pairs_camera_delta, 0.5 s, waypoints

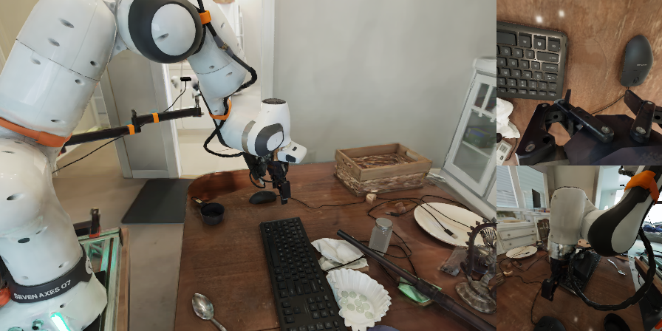R 109 104 970, 10 83 55, -24 -52 82, 85. Camera 617, -2 -89 -46

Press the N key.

position x=-17 y=+26 z=-95 rotation rx=+8.8 ry=+5.3 rz=-4.8 grip=-1
